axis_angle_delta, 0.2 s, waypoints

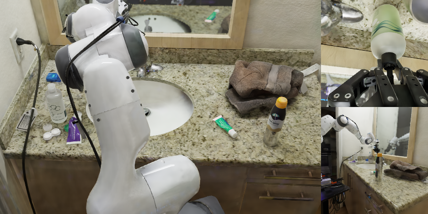R 849 -117 151, 56 -11 -82, 18 98 -1, 27. Camera -451 123 946, 70 -25 -67, -34 -94 0

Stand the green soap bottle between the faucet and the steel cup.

position: 0.5 0.6 -1.0; rotation: 0.05 -0.52 0.85 2.2; gripper: 0.0
